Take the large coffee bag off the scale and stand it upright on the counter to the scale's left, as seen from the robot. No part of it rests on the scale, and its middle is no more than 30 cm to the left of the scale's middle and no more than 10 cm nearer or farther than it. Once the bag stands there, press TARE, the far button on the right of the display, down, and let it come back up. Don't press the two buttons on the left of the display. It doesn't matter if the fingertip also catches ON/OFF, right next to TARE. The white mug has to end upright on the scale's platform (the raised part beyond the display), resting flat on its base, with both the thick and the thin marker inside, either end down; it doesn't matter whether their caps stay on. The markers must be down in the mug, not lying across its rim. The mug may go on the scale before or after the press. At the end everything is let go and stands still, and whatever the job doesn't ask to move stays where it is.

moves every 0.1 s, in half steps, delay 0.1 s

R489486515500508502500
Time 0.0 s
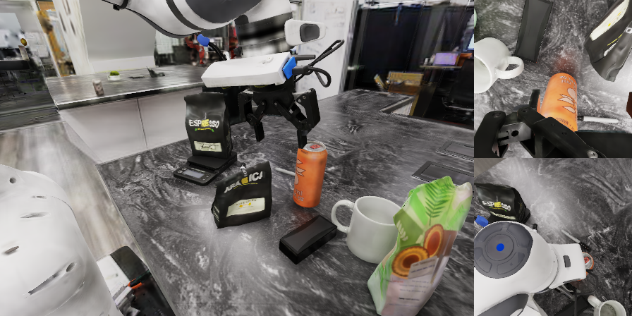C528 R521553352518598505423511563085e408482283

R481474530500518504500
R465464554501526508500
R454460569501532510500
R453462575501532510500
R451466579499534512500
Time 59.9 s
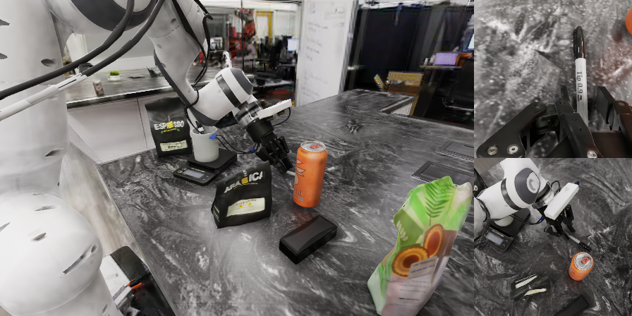C528 R537595401553573457438498421026e449486338

R502512498506498499479
R490480505506498503488
R477446512507496505491
R448414523516498519491
R417390534525498532491
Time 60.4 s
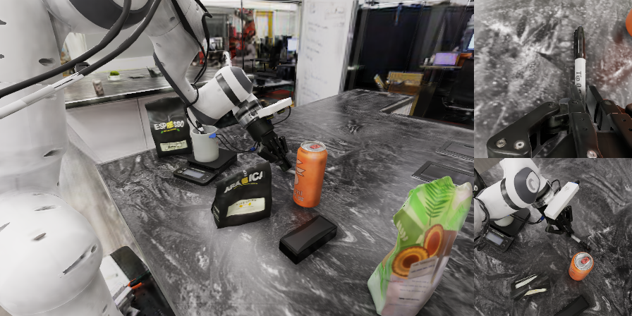C528 R536593402553574459438500421010e448485336

R395376538532498541491
R387374535532496545491
R415410518521496532491
R448450505512496521491
R474486498503496512491
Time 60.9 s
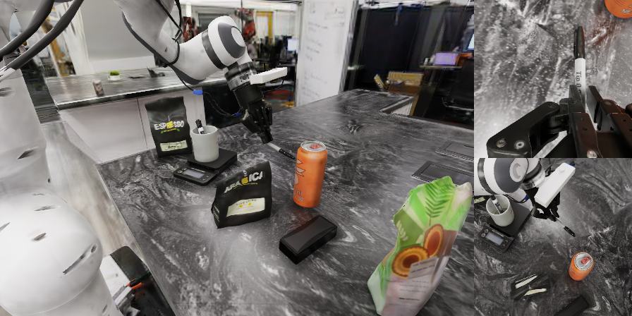C528 R521573409536589474438502421010e440480326

R484506498499498510491
R486510495499498508491
R488508497499498508491
R490504497
R494502499
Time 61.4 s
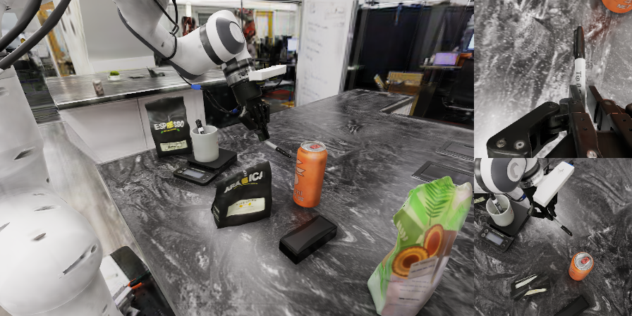C528 R519572409533591475439501421010e439479324

R496500498
hold
hold
hold
R482482506507500505491
R467464513511500513491
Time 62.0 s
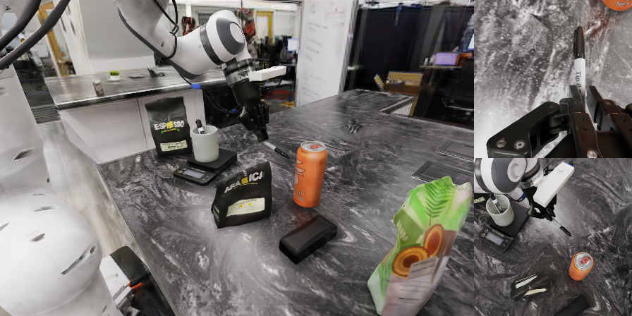C528 R518572409532591475439499421010e439479324

R444436521520500524491
R428412527527500532491
R419396532531500535491
R415390532532500537491
R415394534532500537491
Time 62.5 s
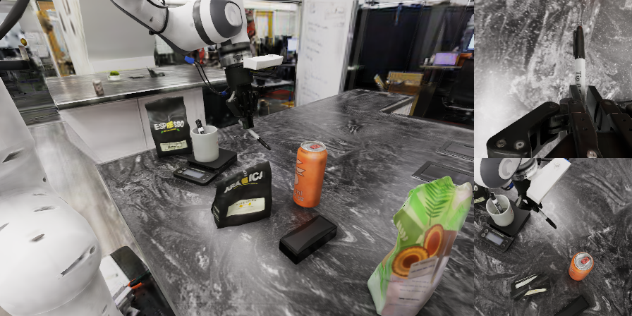C528 R506562414514598489439499421010e435478319

R419398534532500537491
R423406533532500539491
R425410533532500539491
R429420531530500539491
R428430529530500539491
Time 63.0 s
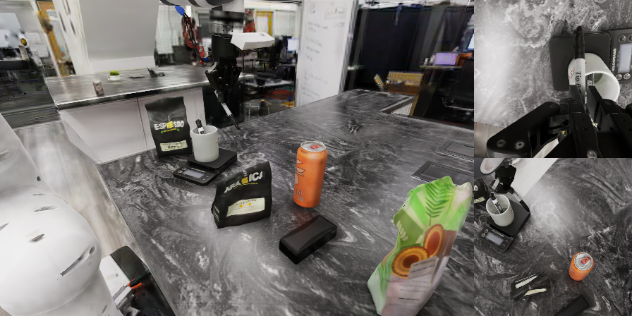C528 R488544421487599510439500421010e431477312

R432452526530500539491
R436470524532502539491
R453516512529502535491
R468558501525502532491
R484570498520502522491
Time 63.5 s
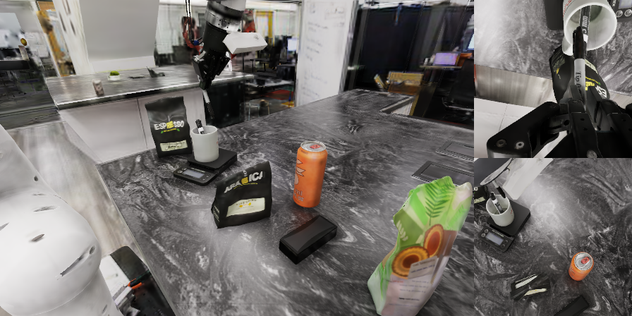C528 R474537426462588528439499421010e430476309

R497584494515504515491
R505582493511504509491
R509576493509504505491
R514566495508504501491
R514548501506504499491
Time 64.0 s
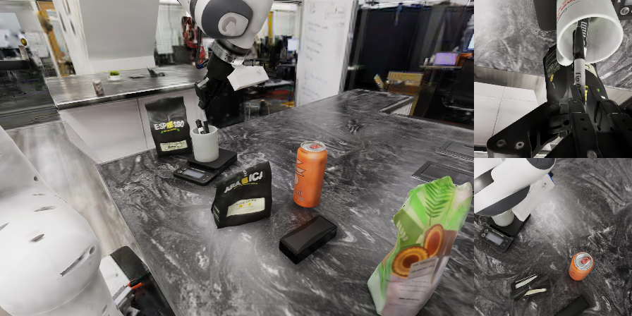C528 R473551424453582534439498421010e430476308

R512540503506502499491
R513534505
R513534505
R514532505
R514530505504504500491
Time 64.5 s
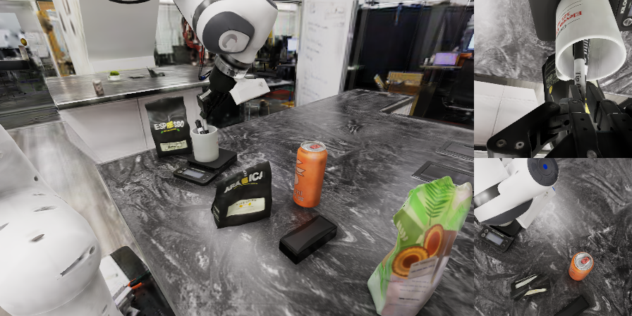C528 R474557423452581535440499420010e431476309

R515528507
R515528507
R513528507
R513522507
R511516507
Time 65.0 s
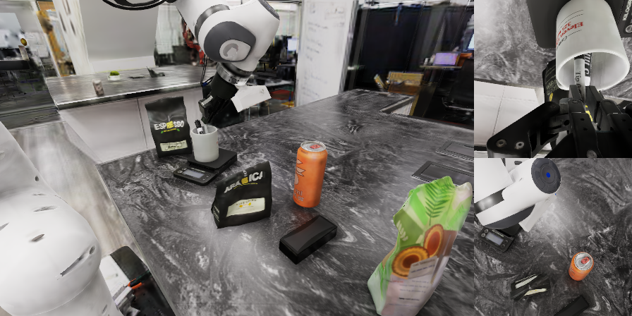C528 R474561423452580535439498421010e431476309

R511510507
R511508507
R511508507
R511508507
R509508505
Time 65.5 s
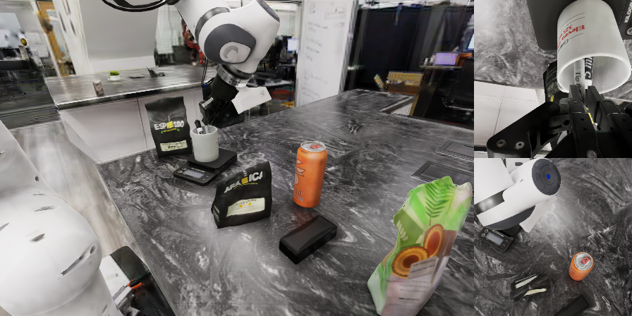C528 R475562423452580536439499421010e432476310

R504506504
R502502502
hold
hold
hold
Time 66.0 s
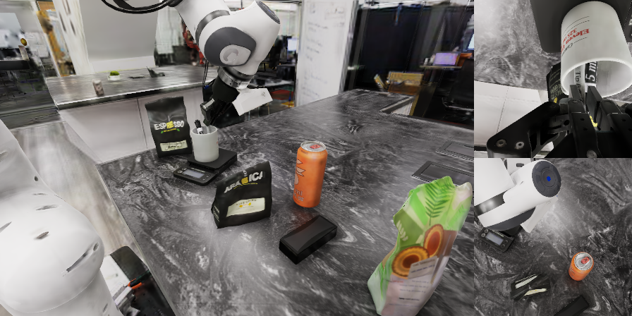C528 R476563423453580537438500421010e432476310

R500498500500500502517
R500498500500500502517
R500498500500500500516
R500500500500500500508
R506478495
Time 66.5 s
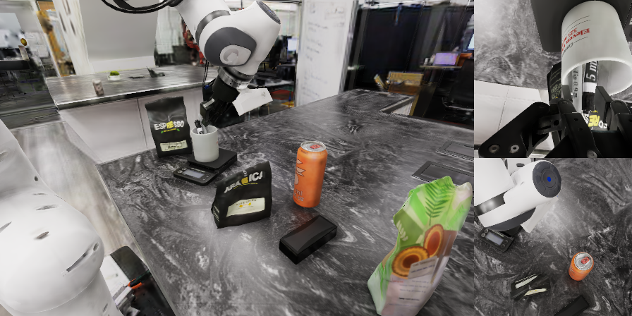C528 R476562424453580537438500422027e432476309

R511454491
R520416482
R525386471
R527380465
R527390463
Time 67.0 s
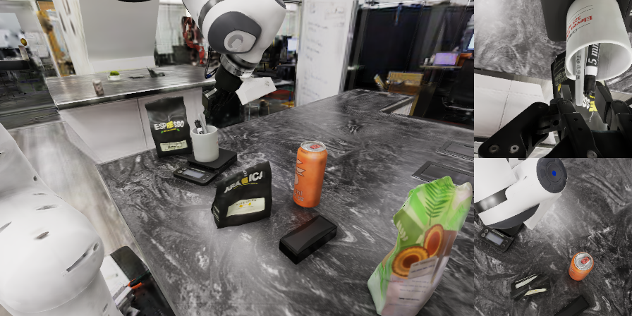C528 R478552423453579540438502421027e432476308

R517428470492500501500
R510464477492500501500
R506490483490500501500
R502500484490500501500
R502500484490500501500
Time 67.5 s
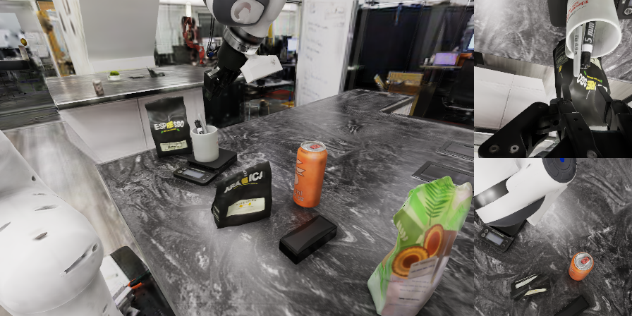C528 R481541421453578541438504422027e431476305

R505500486490500501500
R505498489492500501500
R506498495
hold
hold
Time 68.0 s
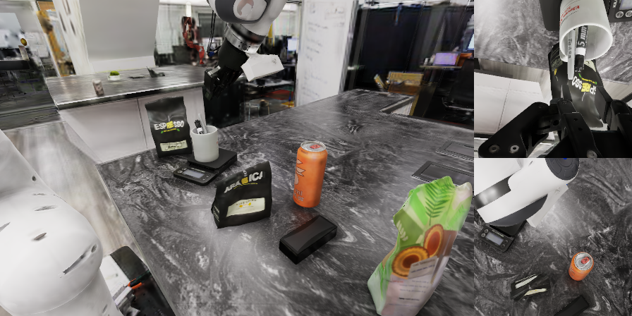C528 R481541419452579538438500421027e431476306

hold
hold
hold
hold
hold
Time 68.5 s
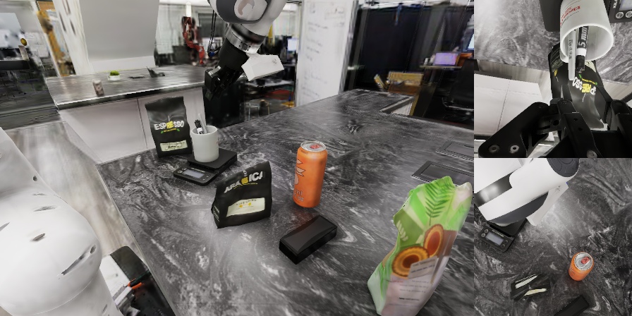C528 R481541419452580537438500421027e431476307

hold
hold
hold
hold
hold
